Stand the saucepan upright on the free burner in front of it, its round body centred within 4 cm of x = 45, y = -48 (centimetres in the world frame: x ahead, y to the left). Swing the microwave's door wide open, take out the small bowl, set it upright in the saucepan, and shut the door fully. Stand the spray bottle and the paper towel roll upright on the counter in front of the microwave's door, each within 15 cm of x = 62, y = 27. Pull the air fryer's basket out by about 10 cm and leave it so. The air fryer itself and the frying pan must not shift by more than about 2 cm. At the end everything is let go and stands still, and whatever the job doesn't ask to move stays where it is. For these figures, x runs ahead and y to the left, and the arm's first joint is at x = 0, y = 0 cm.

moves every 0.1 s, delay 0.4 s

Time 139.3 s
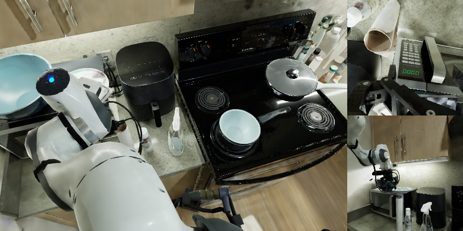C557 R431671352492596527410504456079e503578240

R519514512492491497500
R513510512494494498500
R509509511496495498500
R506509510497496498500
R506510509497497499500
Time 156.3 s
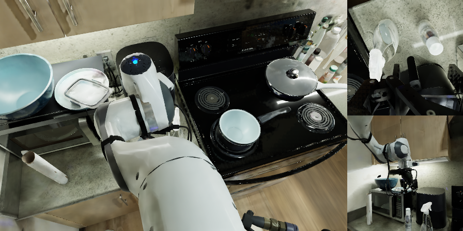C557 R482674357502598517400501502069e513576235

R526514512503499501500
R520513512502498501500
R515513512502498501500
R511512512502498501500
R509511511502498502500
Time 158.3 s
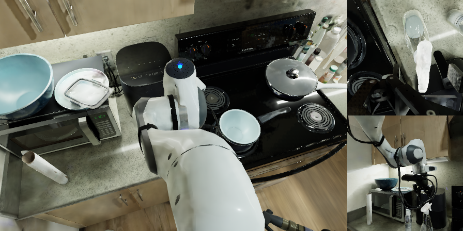C557 R505681364501598520400500505069e515577239

R500498500
R500498500
R500498500
R500498500
hold
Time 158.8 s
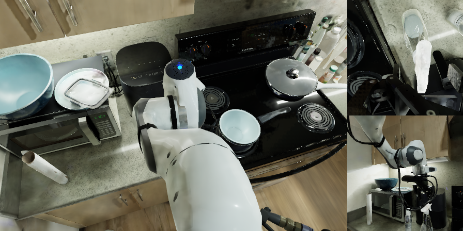C557 R504682364501598520400500504069e515577240

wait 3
R500508501
R499517503
R499527506500501500500
R498535508
R498537508
R499535508500502499500
R499527507
R499520505
R499512503
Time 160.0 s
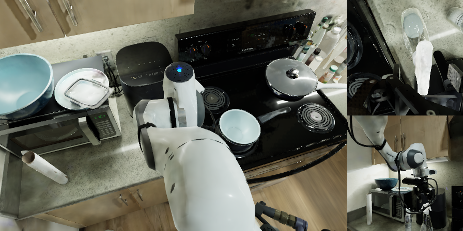C557 R504687366501598520400500505069e514578243

R499507502
R499504502
R499504502
R499504502501501501460
R499504501500501500460
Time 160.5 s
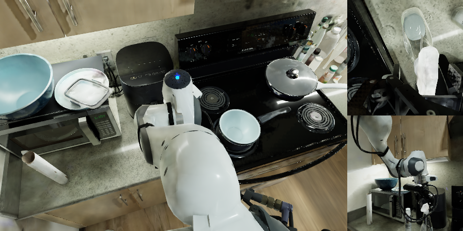C557 R504695367502598520400501505069e512580248

R499504500500501500460
R500503500500501500460
R500501500500500500460
R500500500500500500464
R500500499500500500468
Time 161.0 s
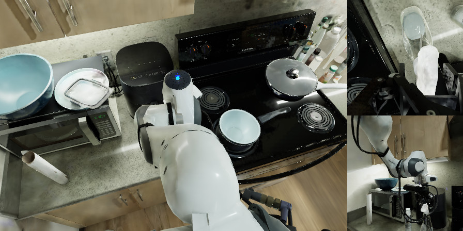C557 R503695368501598520400500506056e512580249

R500500499500500500468
R500500499500500500468
hold
hold
hold
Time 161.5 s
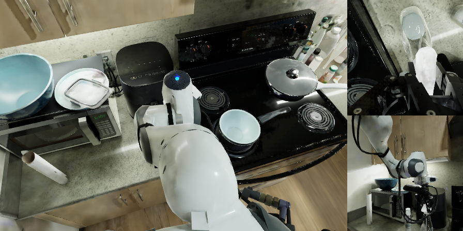C557 R503696368501598520400500506032e511580249

hold
R500486496
R499472494
R495471479
R492471464
R492476458499498499490
R491482450
R490485447
R490488449500498499490
R484488450
R479488451501497499490
